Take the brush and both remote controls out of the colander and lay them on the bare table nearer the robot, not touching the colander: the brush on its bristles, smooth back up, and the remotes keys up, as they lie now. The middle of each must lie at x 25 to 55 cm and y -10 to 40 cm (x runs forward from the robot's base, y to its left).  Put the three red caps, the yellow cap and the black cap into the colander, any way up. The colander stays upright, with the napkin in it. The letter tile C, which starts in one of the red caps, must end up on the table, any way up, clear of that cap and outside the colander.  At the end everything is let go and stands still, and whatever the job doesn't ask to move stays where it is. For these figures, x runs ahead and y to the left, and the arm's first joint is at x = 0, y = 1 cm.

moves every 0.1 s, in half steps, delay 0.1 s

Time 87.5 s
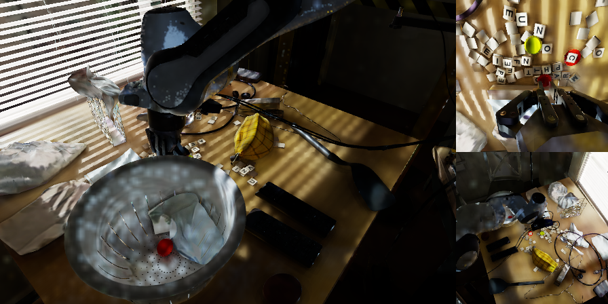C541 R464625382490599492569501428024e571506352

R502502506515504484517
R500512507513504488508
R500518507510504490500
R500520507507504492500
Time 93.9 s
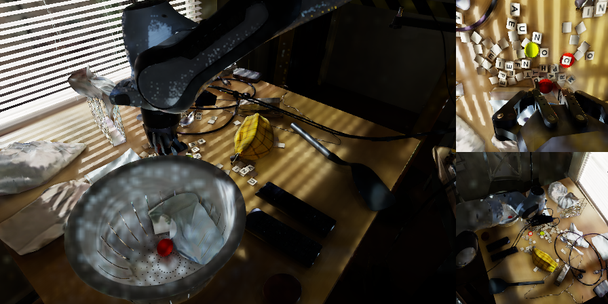C541 R465622383499600498568499427033e570508349

R497502502
R497502502
R497502502
R497502502
R497502502
R497502502
R497502502
R497502502
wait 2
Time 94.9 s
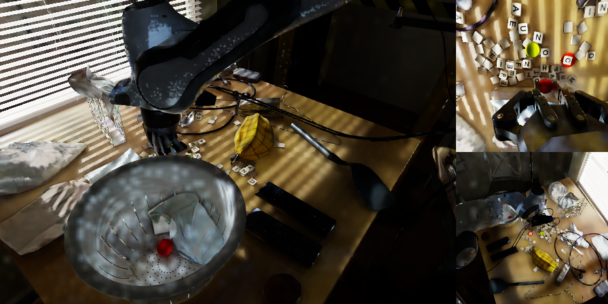C541 R465622384499600498568500427033e570508350

hold
hold
hold
hold
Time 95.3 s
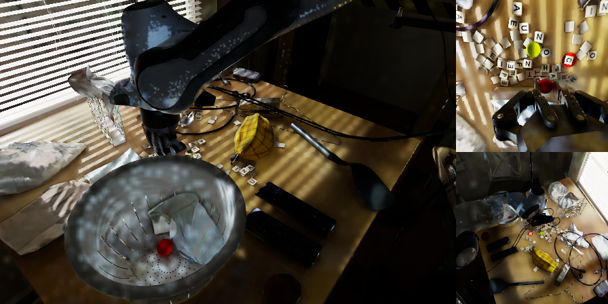C541 R465622384498600498568500427033e570508350

hold
R500480493
R497462490
R494424482500504500490
R494390472500506497490
R495360461499508496490
R498342454499508496490
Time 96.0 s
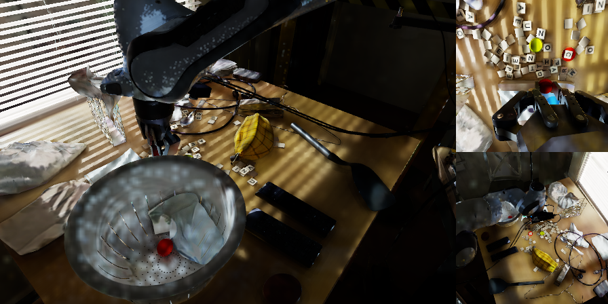C541 R461614383497600499566501425033e571506349

R502342443499510496490
R506348435501510494490
R512372413501514494490
R516394395502516493490
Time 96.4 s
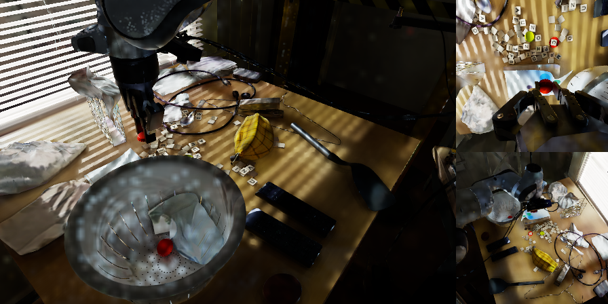C541 R458592375497600499563501422033e574498346

R523440387502518493490
R528476391502516493490
R534502399502516493490
R541524409502514493490
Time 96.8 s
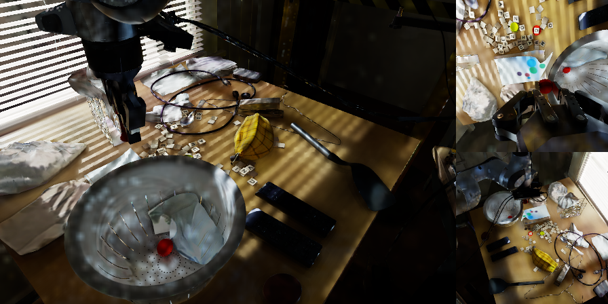C541 R457582359497600499556501417033e576494340

R543532415501512494490
R543534417502512496490
R538522444502508499490
R537528447
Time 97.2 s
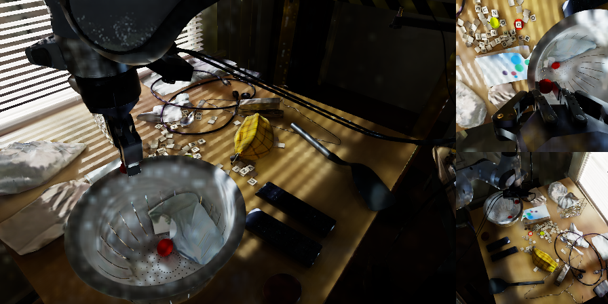C541 R460588345500600500551500414033e576493334

R537536447
R538546438
R535534451
R536542448
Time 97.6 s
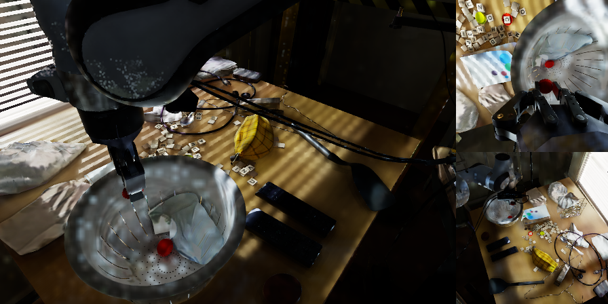C541 R462594337500600500550500413033e577493331

R534550449
R533560445
R530576450
R526584458
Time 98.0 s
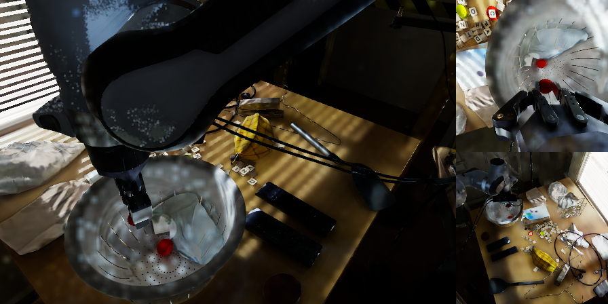C541 R464601330500600500550500413033e577493328

R521572471
R516566485
R512556493
R512548496
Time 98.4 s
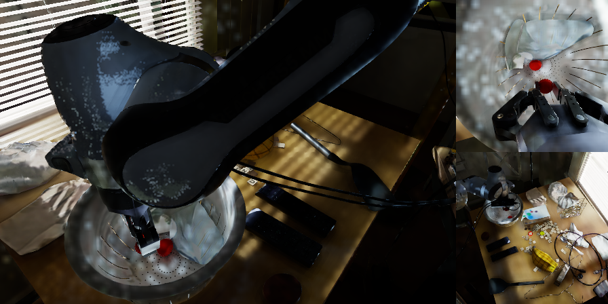C541 R466613326500600500550500413033e575497326

R512542496
R511528494
R509524496
R508520494
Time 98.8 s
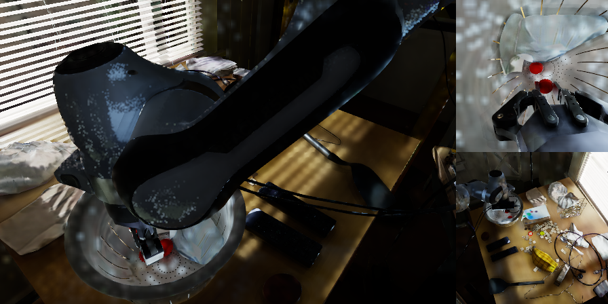C541 R466619326500600501550501413033e573500326

R508520494
R508520494
R506522495
R506520495
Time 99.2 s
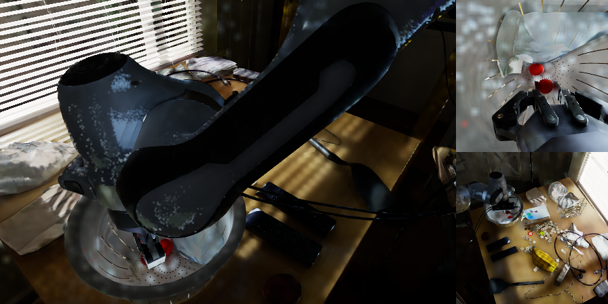C541 R466621326500600501550501414033e573501326

R506518495
R506512495
R504506495
R504502495497502500514
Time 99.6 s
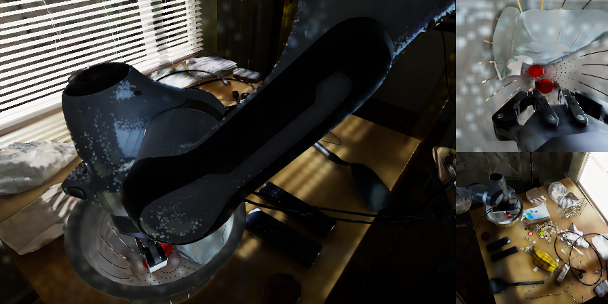C541 R467624326500600501550501414033e572502325

R504500495497502500514
R504500495497502500514
R504500495497502500509
R504500495
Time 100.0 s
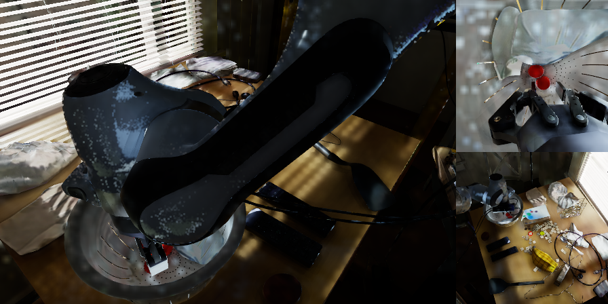C541 R467624326500600501550501413047e572502325

R505500496
R503500498
hold
hold
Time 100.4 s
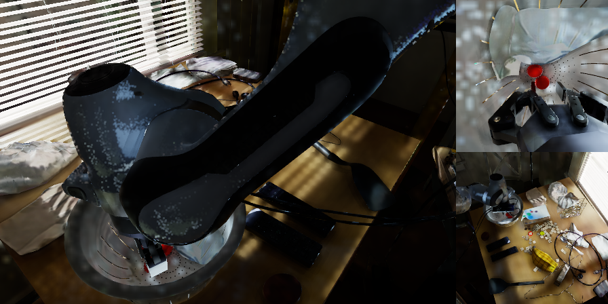C541 R467624325500600500549500413047e572502325

hold
R504500502
R504500502
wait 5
R500474500
R500452500
R501420502
R507396502
R514380519
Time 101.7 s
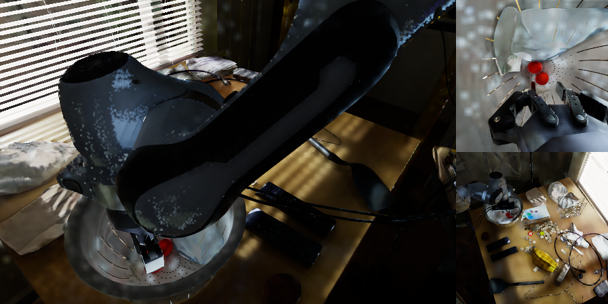C541 R465619325499600499549500413047e573500326

R521374537502502496500
R526372563504506495500
R530372585504508495500
R532386609504510495500
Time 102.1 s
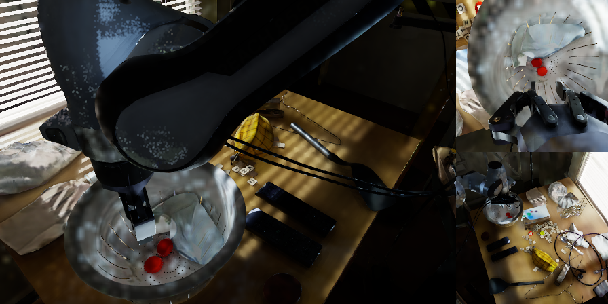C541 R465601329498600498547499412047e578491328

R533398623504510495500
R532428621504508495500
R530454613504506495500
R526474603505506494500
